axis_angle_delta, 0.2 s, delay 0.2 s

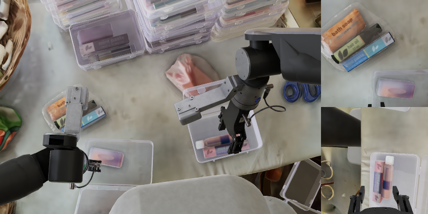R 216 -136 71, -40 17 -90, 91 9 -40, 56. L 205 194 39, -2 0 -100, -20 -98 0, 17. Camera 108 35 1142, 18 -3 -98, -17 -99 0

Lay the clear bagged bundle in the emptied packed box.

right position: 0.0 0.0 0.0; gripper: 5.6
left position: 2.6 0.2 2.7; rotation: -0.07 -0.18 -0.98 9.5; gripper: 3.9
